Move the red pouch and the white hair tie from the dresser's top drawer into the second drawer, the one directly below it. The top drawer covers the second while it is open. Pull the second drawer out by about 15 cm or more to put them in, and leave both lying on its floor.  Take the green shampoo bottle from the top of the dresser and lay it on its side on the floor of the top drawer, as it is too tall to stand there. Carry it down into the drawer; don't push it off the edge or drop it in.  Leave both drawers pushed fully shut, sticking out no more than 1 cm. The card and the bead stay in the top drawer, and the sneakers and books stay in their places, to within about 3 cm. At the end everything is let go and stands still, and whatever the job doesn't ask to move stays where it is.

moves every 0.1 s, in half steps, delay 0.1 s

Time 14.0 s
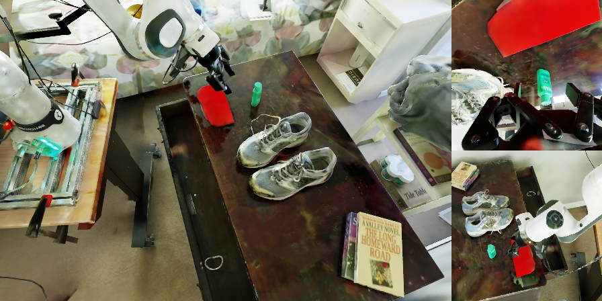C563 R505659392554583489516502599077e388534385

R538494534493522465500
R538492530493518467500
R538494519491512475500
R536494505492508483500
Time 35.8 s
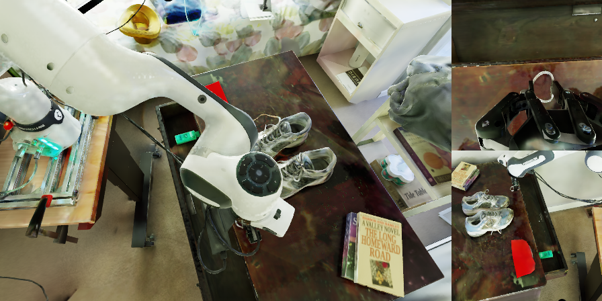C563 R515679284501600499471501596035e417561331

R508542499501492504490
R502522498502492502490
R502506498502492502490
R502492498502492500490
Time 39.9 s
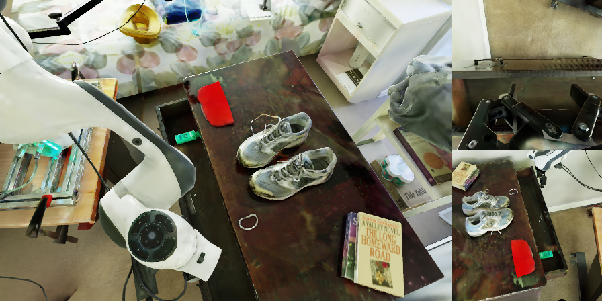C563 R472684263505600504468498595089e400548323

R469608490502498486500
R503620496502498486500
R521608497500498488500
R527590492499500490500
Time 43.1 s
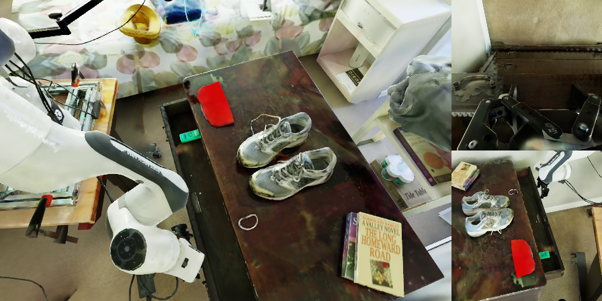C563 R479706266526596506467503594089e400560309

R621516541503496450500
R612514538502496456500
R604514535504496460500
R595512531504498472500
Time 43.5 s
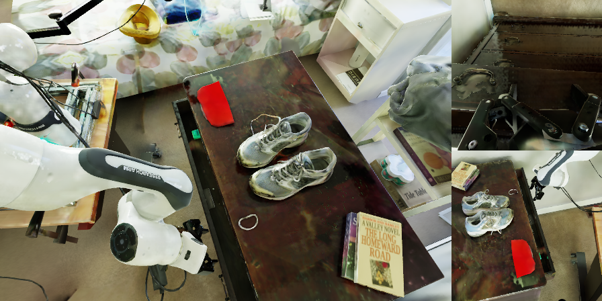C563 R492707270548587506468511594089e394568299

R587512530504498482500
R583510528503500490500
R581508528503500494500
R573508524
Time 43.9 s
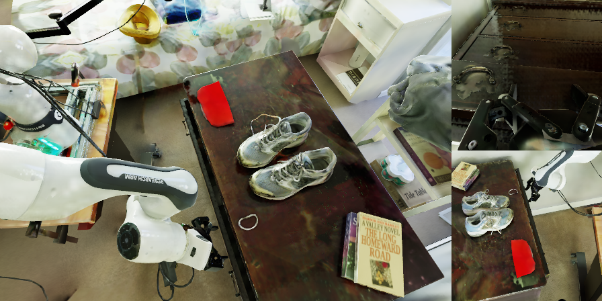C563 R499707273554584508467512594089e393574296

R567508524
R558508520
R552508517
R546508517
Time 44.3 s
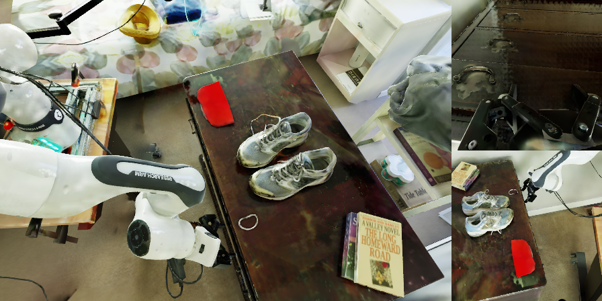C563 R504707274555583508467512594089e396575297

R546508517
R540508514
R537508513
R533508511
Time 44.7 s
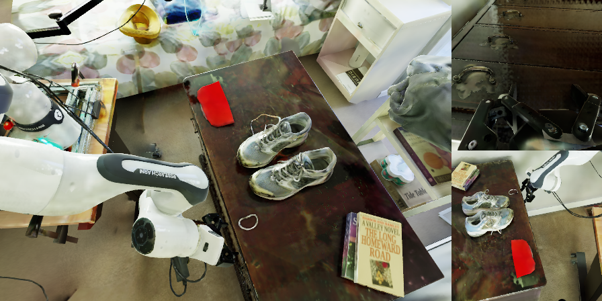C563 R506707275555583508468512594089e398576297

R531508510
R529508510
R527508510
R521506509
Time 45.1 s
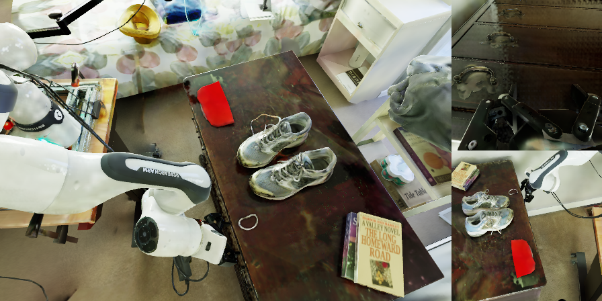C563 R509707276555583508468513594089e399576298

R511506506
R505506505
R501504504
R501504504
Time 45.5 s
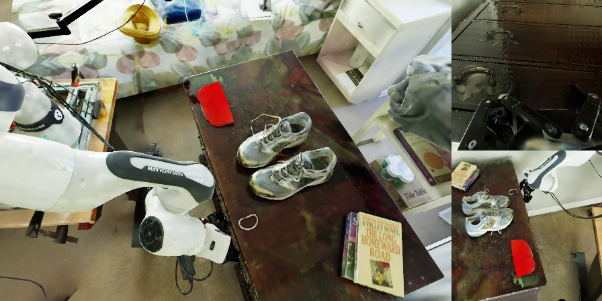C563 R510708276555583508468512594089e400577299

R501502504
R501502504
R501500504
R501500504
R501500504
R501500504
R501500504
R501500504
R486506488
R467514473
R453536443
R439556415
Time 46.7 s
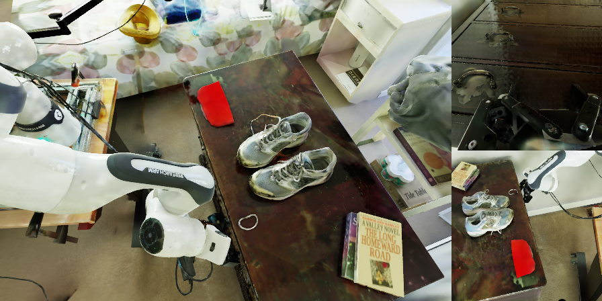C563 R510709275555583508469511594089e400579298

R459586391498496498500
R483610378499494496500
R510620382497494495500
R528624389497494495500
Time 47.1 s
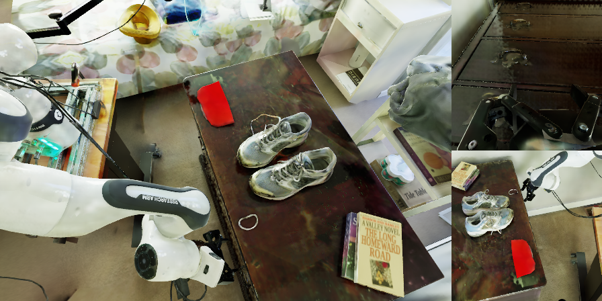C563 R507721260555583509470509595089e399592294

R529604409495496495500
R525584423494496497500
R514552445492496497500
R502528460492494499500
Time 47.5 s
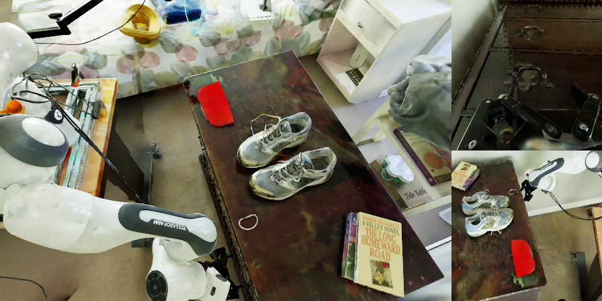C563 R512735252556582510470509595089e401608295

R492512469494494499500
R485504476494494501500
R479502477494494501500
R476504481496494501500
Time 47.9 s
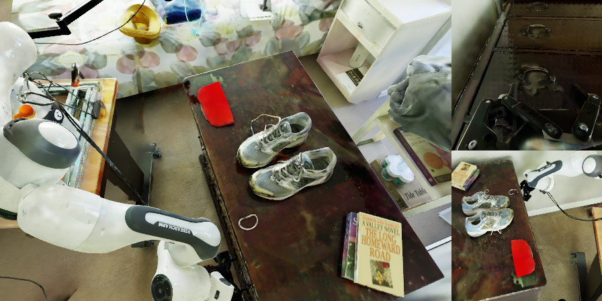C563 R514735250557582509470511595089e402613296

R478504487496494501500
R481504491
R486502496
R492500503
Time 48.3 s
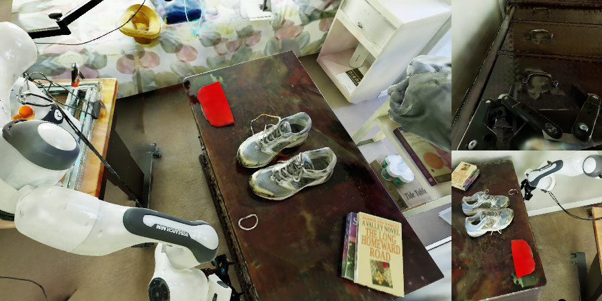C563 R511736247556582508468513594089e402613295

R497498506
R501498508
R501496508
R501496506
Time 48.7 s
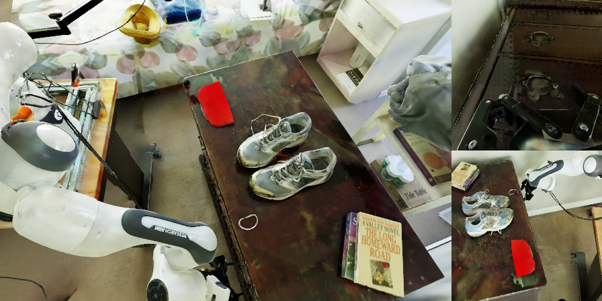C563 R511737247556582509467512594089e401613295

R501494504
R502494500
R500494498
R498496498
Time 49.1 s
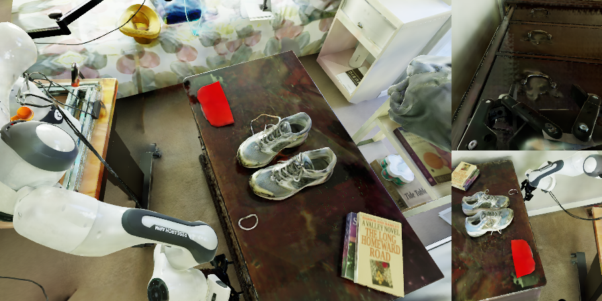C563 R511737248556582509467512594089e401613295

R498496498
hold
hold
hold
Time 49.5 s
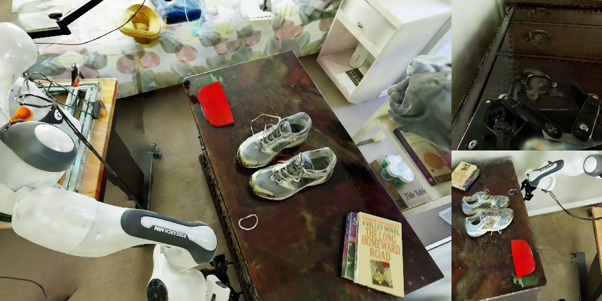C563 R511736248557582509467512594089e401613295

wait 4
R508516499
R518532503
R528548504
R540562504
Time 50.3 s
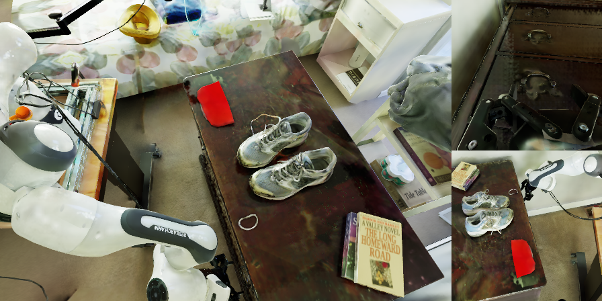C563 R511737249556582509467512594089e402615296

R544564502
R544558500
R533544495
R522530489
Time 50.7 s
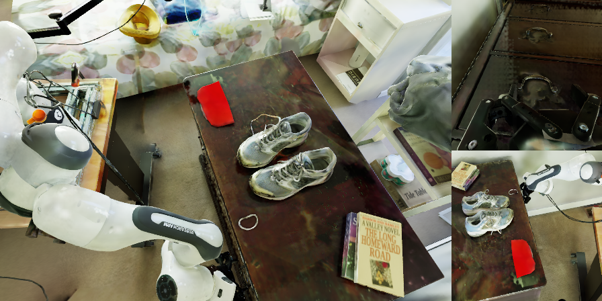C563 R516743251557582510466513593089e404622300

R514520488
R508516487
R507508481
R506506483
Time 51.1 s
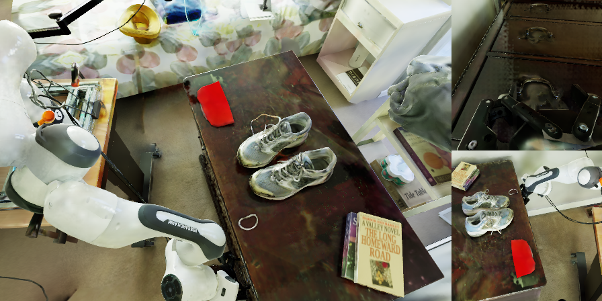C563 R517745251556582510466511593089e406626303

R506502487
R504496486
R502490488
R502488488
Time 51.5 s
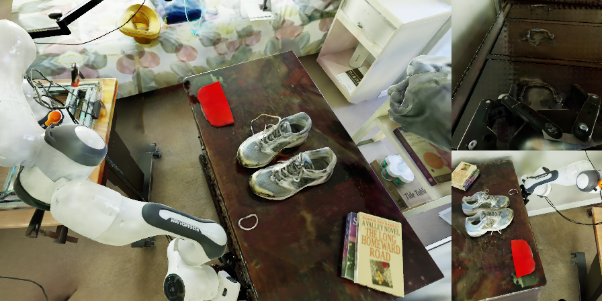C563 R518748251556582509467512594089e407629304

R500486488
R500486488
R500486488
R500486488
R499486490
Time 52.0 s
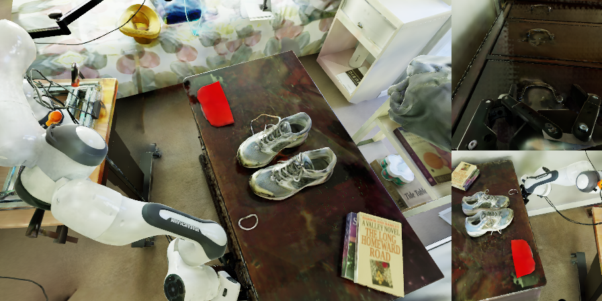C563 R518747250556582509467512594089e407629305

R499488492
R499490496
R498494500
R497498504
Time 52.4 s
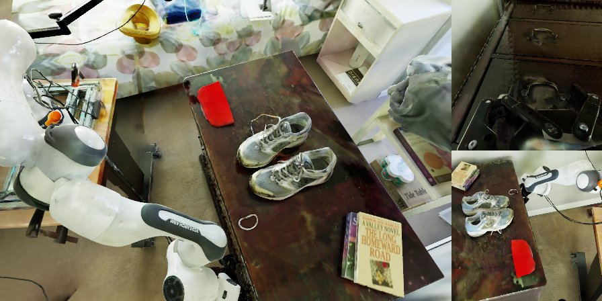C563 R518746248557582508468513594089e407629304

R497500506
R499500506
R499500504
hold
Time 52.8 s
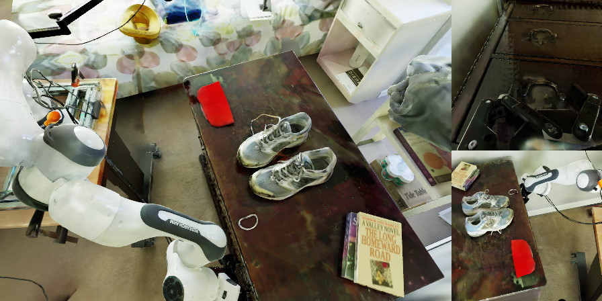C563 R518746249556582509467512594089e406629304

hold
hold
hold
hold
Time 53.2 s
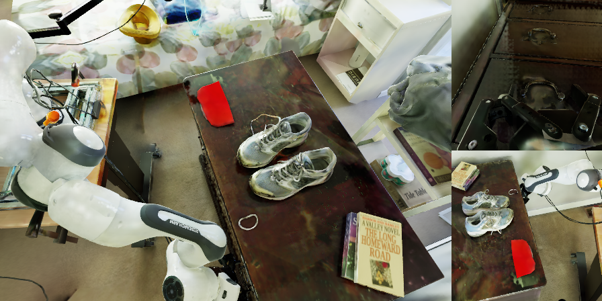C563 R518746249556582509467512594089e406628304

R502500498500502500460
R502500498500502500460
R502500498500502500460
R502500500500500500460
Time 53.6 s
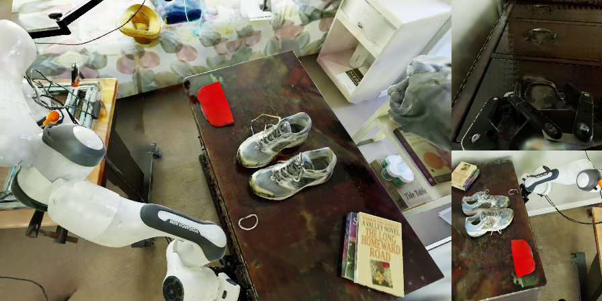C563 R518745249556582508468513594071e406628304

R501502504502500500460
R501504504502500500460
R501502504502500500460
R501502504
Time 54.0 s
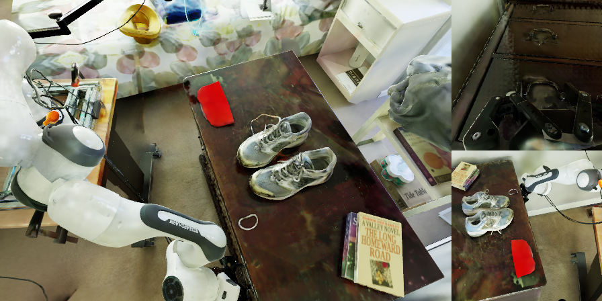C563 R518745249556582509468512594071e406627303

R501502504
R501502504
R501502504
R501502504
R501502504
R501502504
R501502504
R501502504
R501502504
R501502504
R501502504
R501502504
R501502504
R501502504
R501502504
R501502504
R484502498
R465502493
R440502483500500502490
R413502476499500504490
R380502463497502510490
R353502455496502516490
R334502448493504519490
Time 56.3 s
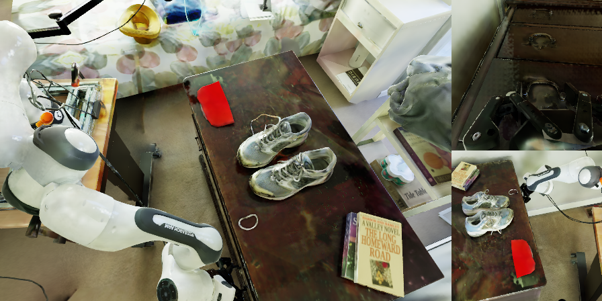C563 R511745246556583509468512594071e403623299

R320502444493504523490
R312502441490504525490
R310502441490504527490
R314502442488504525490
